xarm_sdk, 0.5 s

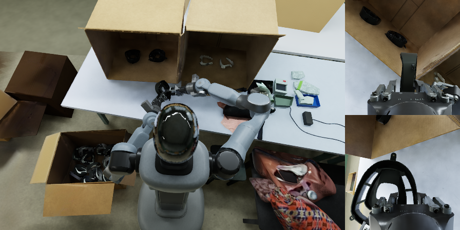R 568 70 118, 20 76 -62, 6 -64 -77, 40. L 531 109 160, 90 -10 -42, 21 -76 62, 38. Camera -190 5 1242, 46 2 -89, 6 -100 1
right.set_servo_cartesian([567.8, 69.6, 118.4, -128.7, -10.0, -7.0])
right.set_gripper_position(332)
left.set_servo_cartesian([530.6, 109.1, 160.1, 124.3, -41.2, 59.4])
left.set_gripper_position(316)

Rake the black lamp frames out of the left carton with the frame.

right.set_servo_cartesian([567.4, 69.7, 117.9, -128.7, -9.9, -6.9])
right.set_gripper_position(453)
left.set_servo_cartesian([531.0, 107.2, 161.0, 124.0, -41.3, 59.6])
left.set_gripper_position(0)
